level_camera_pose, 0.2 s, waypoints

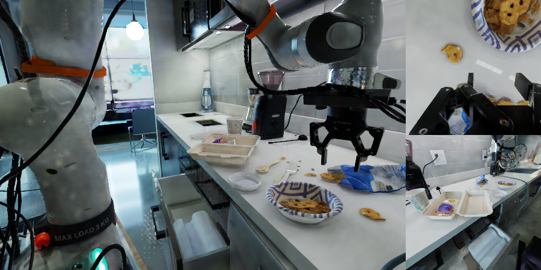R 315 199 469, -1 100 -2, -70 1 71, 60. Camera 290, -1 24 97, 100 4 0
R579550367499600498430501571060

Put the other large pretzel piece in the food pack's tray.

R585550359500600500433500574060
